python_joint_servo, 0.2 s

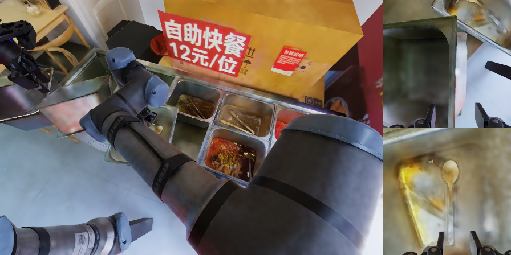R joints -40 -112 -84 -77 98 70, 478 113 197, -13 5 -99, -34 -94 0, 34. L joints -65 -94 -76 -102 90 91, 517 401 399, -4 -2 -100, -91 -40 5, 51. Camera 164 -104 788, 45 2 -90, 1 -100 -1
right.servo_j([-0.695, -1.959, -1.460, -1.339, 1.704, 1.216])
right.gripper.move(0.034)
left.servo_j([-1.127, -1.647, -1.323, -1.785, 1.569, 1.593])
left.gripper.move(0.051)

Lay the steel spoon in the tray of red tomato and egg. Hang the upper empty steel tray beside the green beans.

right.servo_j([-0.683, -1.968, -1.456, -1.330, 1.703, 1.239])
left.servo_j([-1.140, -1.667, -1.300, -1.798, 1.586, 1.616])
left.gripper.move(0.050)
